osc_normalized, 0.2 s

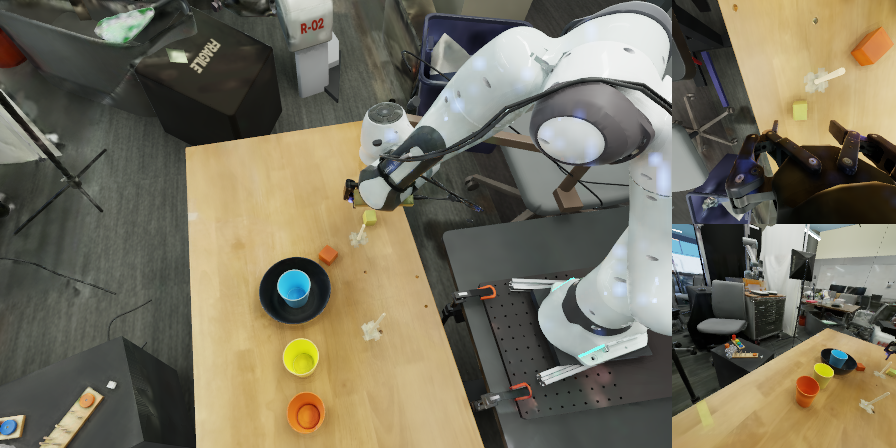R 383 -370 62, 1 -1 -100, 100 -10 1, 88. Camera 546 222 1006, -6 -50 -86, -99 11 0

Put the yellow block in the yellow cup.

[0.004, -0.007, -0.007, 0.000, 0.000, 0.000, -1.00]
